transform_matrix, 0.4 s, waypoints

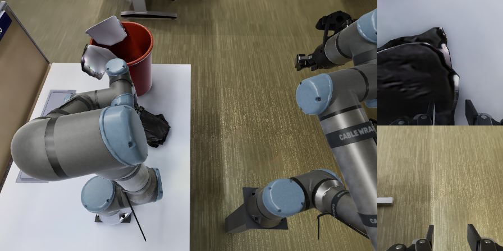R 377 -372 1197, 47 -1 -88, -2 -100 1, 44. L 399 268 845, 0 0 -100, 53 85 0, 41. Camera -161 9 1763, 48 0 -88, 2 -100 1
right matrix: 0.885 -0.021 0.465 0.377 -0.015 -1.000 -0.015 -0.372 0.466 0.006 -0.885 1.197; gripper: 0.044
left matrix: -0.846 0.533 -0.001 0.399 0.533 0.846 0.001 0.268 0.002 0.000 -1.000 0.845; gripper: 0.041

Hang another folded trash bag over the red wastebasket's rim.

right matrix: 0.885 -0.020 0.466 0.377 -0.015 -1.000 -0.015 -0.372 0.466 0.006 -0.885 1.197; gripper: 0.045
left matrix: -0.809 0.588 -0.001 0.399 0.588 0.809 0.001 0.275 0.001 0.001 -1.000 0.825
